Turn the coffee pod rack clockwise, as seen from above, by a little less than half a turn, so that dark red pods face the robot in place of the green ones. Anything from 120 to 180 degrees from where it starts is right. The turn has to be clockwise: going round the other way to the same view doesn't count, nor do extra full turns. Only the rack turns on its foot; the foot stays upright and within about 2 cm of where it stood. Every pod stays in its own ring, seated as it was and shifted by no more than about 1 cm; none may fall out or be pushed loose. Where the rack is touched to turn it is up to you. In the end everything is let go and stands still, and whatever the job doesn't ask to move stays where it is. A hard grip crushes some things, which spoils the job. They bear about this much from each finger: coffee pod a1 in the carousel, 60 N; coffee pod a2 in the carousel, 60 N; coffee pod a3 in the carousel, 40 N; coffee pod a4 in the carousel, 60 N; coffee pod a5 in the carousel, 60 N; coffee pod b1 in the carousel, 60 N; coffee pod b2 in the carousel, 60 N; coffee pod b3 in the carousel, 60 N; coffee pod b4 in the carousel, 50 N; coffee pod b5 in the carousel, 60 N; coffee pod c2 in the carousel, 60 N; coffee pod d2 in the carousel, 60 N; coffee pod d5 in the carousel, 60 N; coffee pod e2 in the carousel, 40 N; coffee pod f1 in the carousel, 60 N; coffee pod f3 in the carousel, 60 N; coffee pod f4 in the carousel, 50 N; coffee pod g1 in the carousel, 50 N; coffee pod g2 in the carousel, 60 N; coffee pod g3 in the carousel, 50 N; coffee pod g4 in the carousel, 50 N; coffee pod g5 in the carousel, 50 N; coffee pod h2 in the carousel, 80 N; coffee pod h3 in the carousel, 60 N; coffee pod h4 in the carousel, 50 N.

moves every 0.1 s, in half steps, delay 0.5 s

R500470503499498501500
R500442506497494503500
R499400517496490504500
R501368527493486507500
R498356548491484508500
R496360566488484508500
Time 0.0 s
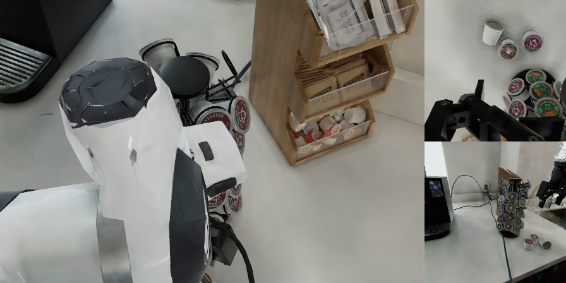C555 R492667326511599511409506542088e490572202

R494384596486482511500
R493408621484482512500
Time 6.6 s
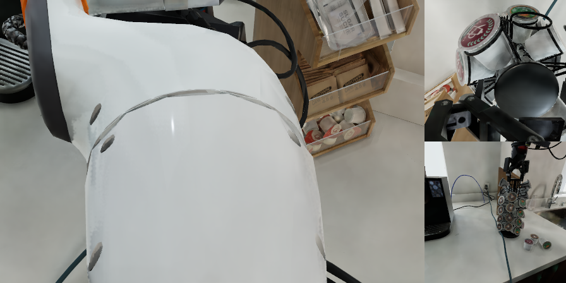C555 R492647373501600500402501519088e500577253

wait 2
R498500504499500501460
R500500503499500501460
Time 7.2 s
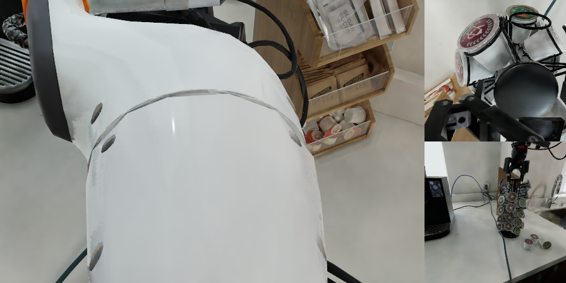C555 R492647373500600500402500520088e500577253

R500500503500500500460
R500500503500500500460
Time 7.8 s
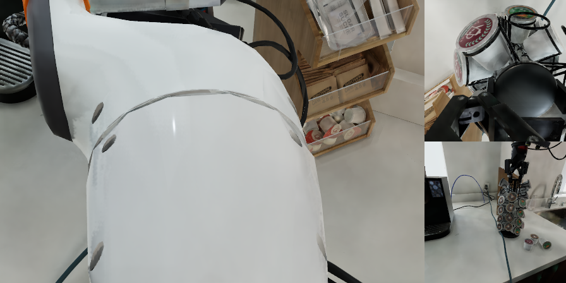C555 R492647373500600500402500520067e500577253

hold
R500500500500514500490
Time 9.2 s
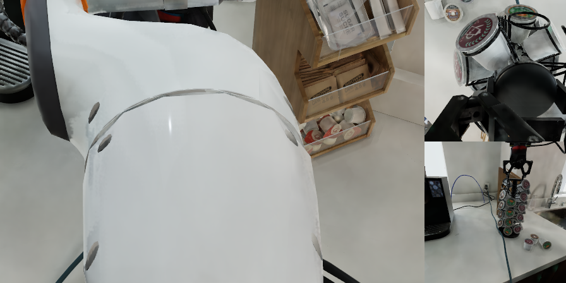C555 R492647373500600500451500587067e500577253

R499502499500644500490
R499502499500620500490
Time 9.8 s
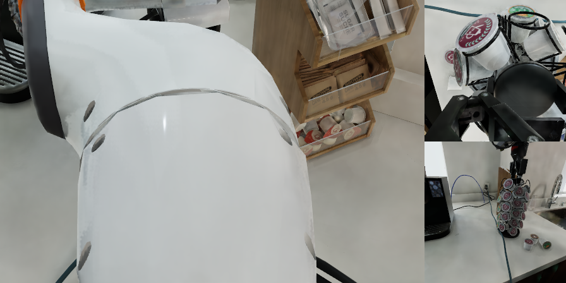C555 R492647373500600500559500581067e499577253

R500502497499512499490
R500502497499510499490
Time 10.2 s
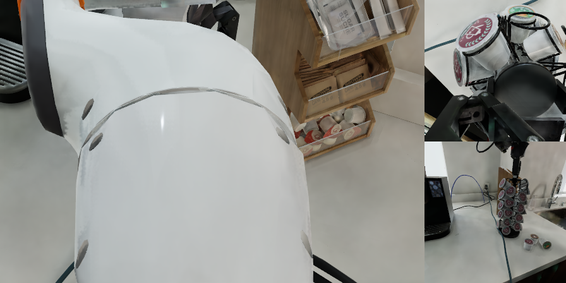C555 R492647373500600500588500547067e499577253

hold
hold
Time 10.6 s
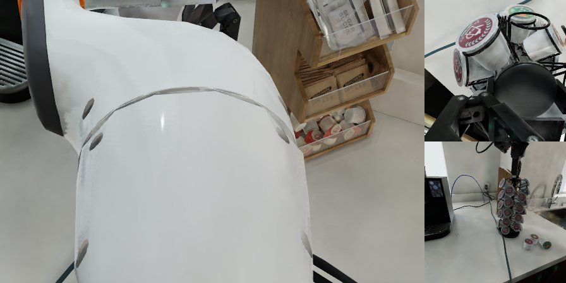C555 R492647373499600500591500542067e499577253

hold
hold
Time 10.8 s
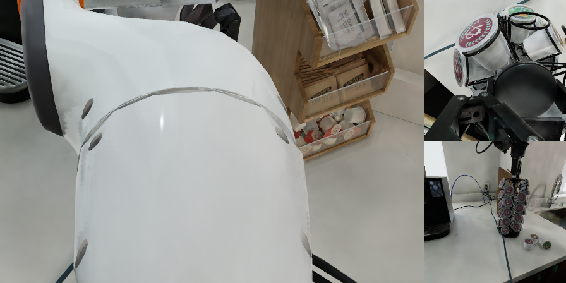C555 R492647373500600500591500541067e499577253

R500502497499498499520
R500502497499498499520
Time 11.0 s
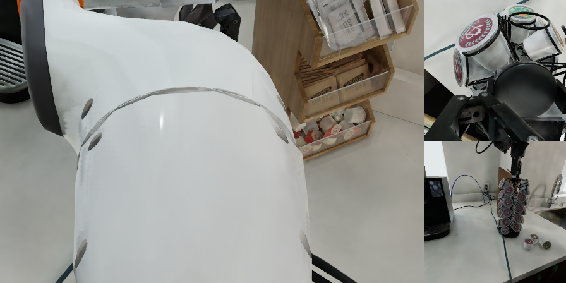C555 R492647373500600500591500540067e499577253

R500502497500498500520
R500500500500500500514
R503496500
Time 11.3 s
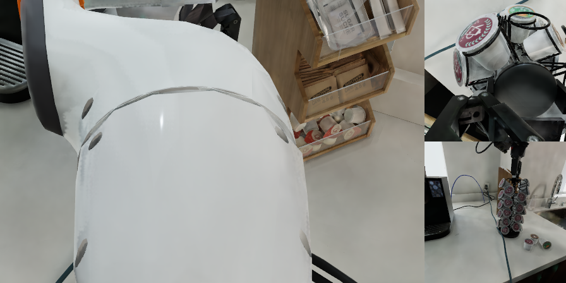C555 R492647373500600500592500540067e499577253

R503494500
R503494500
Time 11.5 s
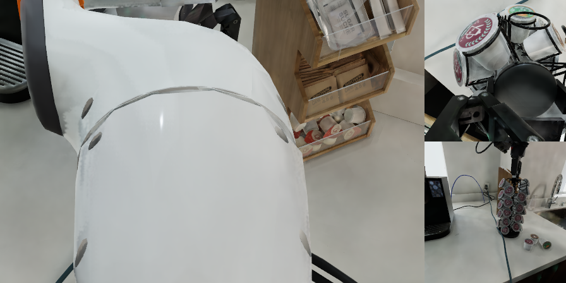C555 R492647373500600500591500540071e499577253

R503494500
R503494500
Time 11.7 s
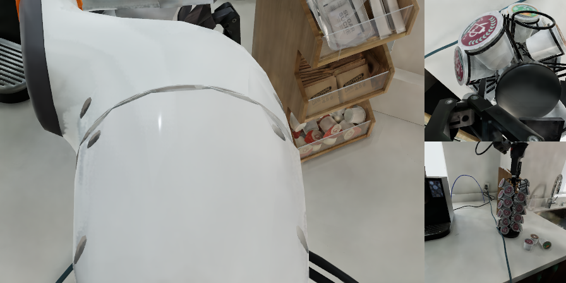C555 R492648373500600499591500541085e499577254

R501496499
R500496497
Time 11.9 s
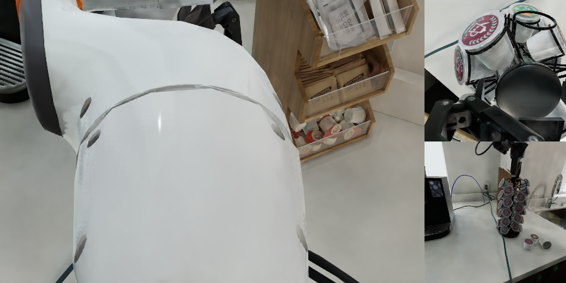C555 R492648373500600499591500541087e499577254

hold
R500474497
R500448497
R499416493
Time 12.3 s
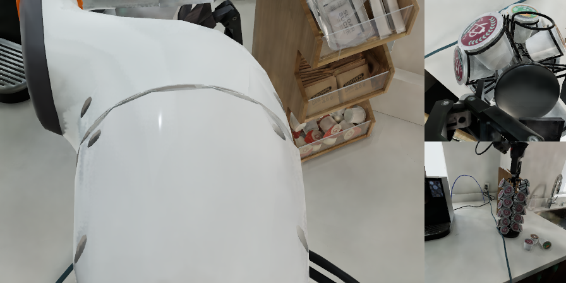C555 R492647373500600499591500541087e499577254

R499396490
R500392470
R499398455
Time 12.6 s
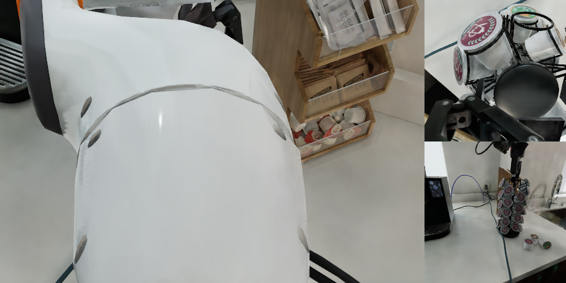C555 R492647373500600499591500541087e499577254

R499428452
R496456457
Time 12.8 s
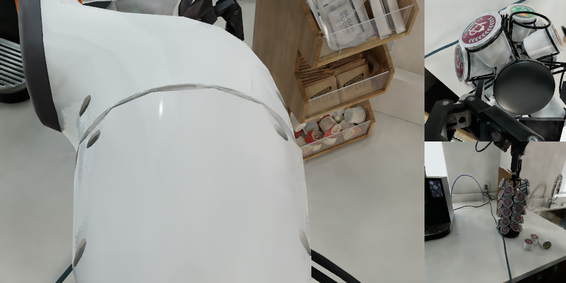C555 R492644373500600499591500541087e499577253

R497480467
R497496473
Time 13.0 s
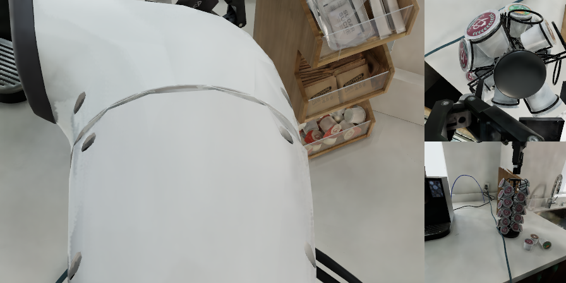C555 R492638372500600499591500540087e499577253

R497504476
R495504474
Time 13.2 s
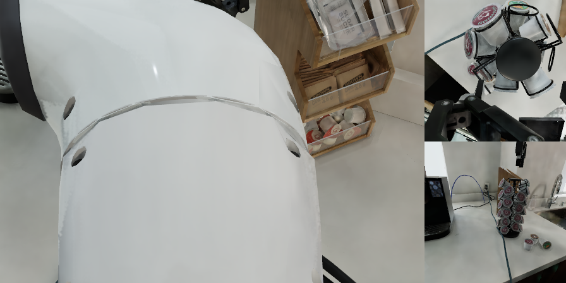C555 R493628369501600500592499540087e499576251

R495502472
R495500472
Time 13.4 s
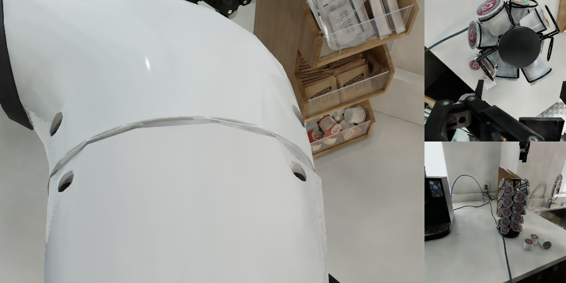C555 R493623366501600500592499540087e499575248

R495502477
R495504483
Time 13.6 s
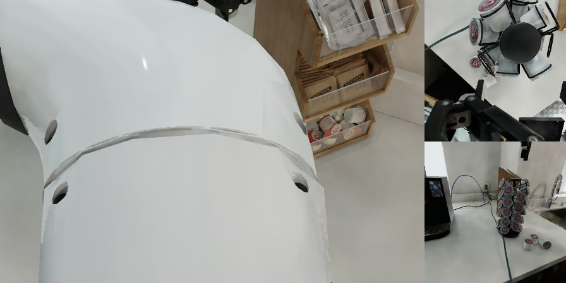C555 R493622364501600500592499540087e498574247

R493508487
R493510490
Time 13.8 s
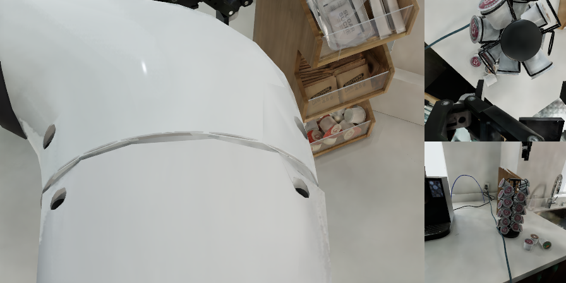C555 R493622363501600500592499540087e498574246

R495510491
R495508491
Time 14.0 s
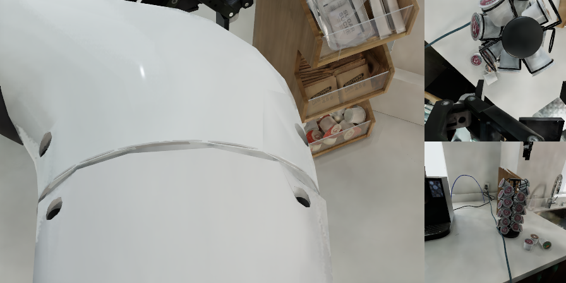C555 R493621362502600500592499540087e498574245

R493506493
R495504494
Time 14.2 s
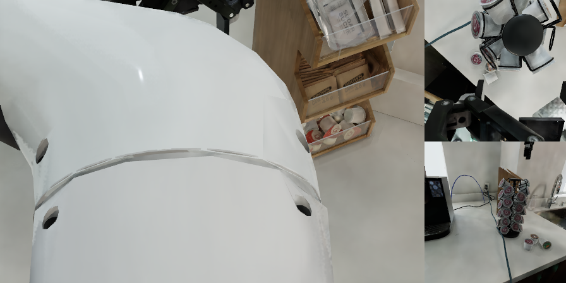C555 R493621361502600500592498540087e498574244

R496500498
hold
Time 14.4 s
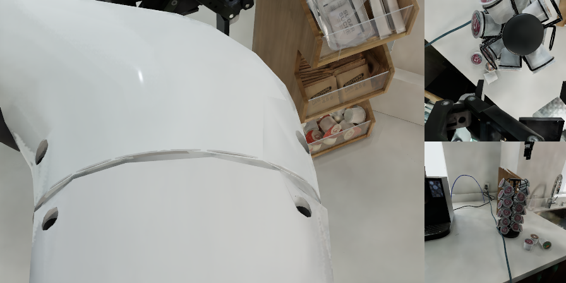C555 R493621361502600500592499540087e498573244

R498500504
R500500506
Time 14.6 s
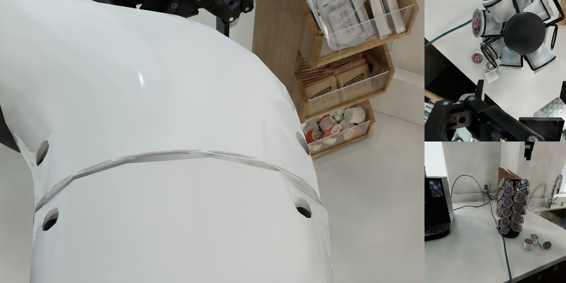C555 R493622361501600499592499540087e498573244

R500502506
R500502506
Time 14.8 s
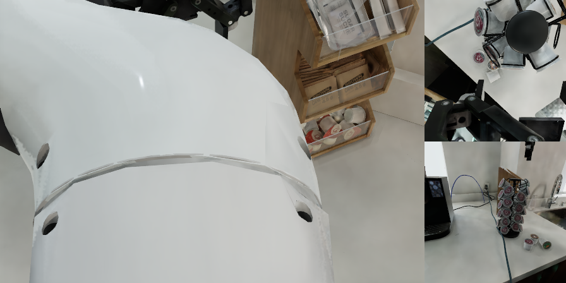C555 R492622360501600499592500540087e498573243

hold
hold
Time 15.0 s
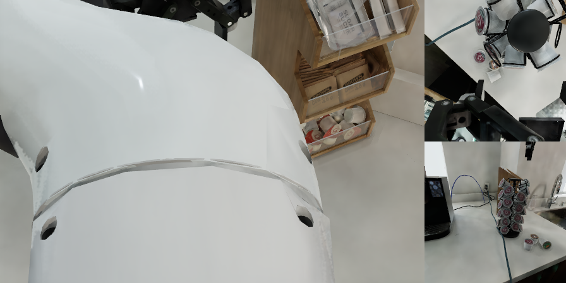C555 R492622360500600499592500540087e498573243

hold
hold
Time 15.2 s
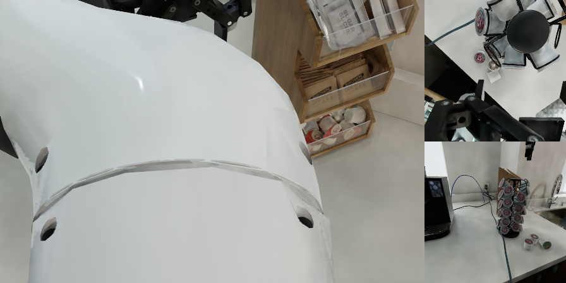C555 R492622360500600499592500540087e498573243

hold
hold
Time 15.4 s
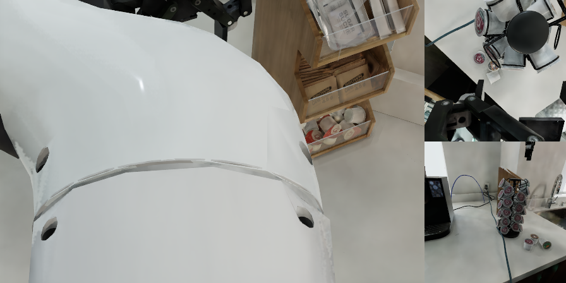C555 R492622360500600499591500540087e498573243

hold
hold
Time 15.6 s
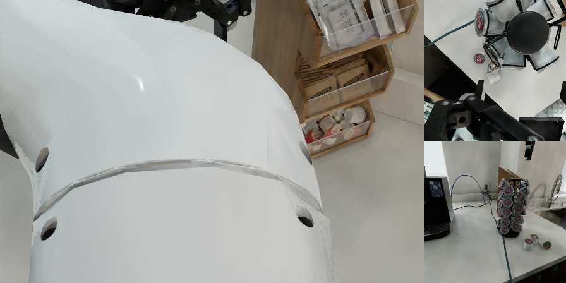C555 R492622360500600499591500541087e498573243

hold
hold
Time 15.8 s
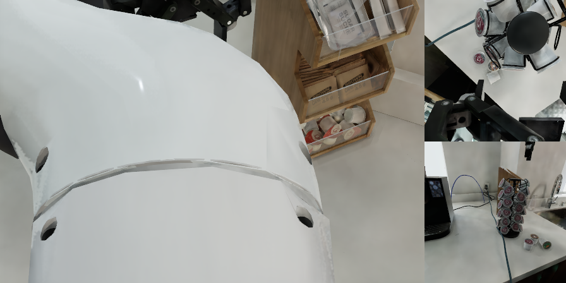C555 R492622360500600499591500541087e498573243

hold
hold
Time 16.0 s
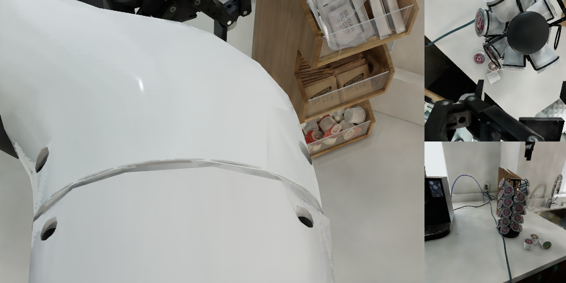C555 R492622360500600499591500541087e498573243

hold
hold
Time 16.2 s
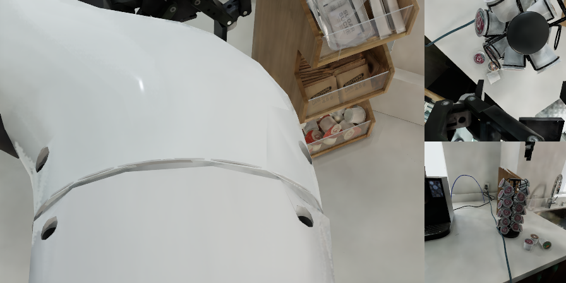C555 R492622360500600499591500541087e498573243

done
